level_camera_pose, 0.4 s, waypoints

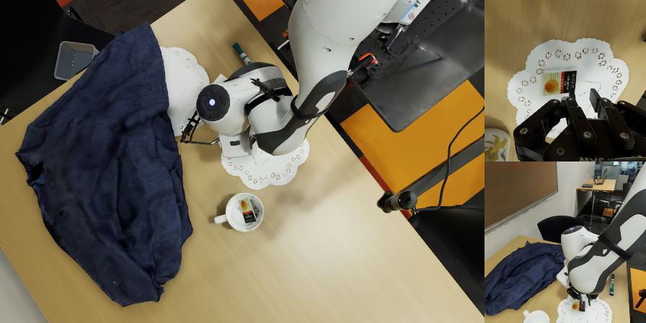R 27 1080 241, 24 97 6, 63 -20 75, 30. Camera 1129, 0 99 15, 100 0 0
R507770310524597506563480575030

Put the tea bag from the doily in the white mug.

R505776310521597507562481576030
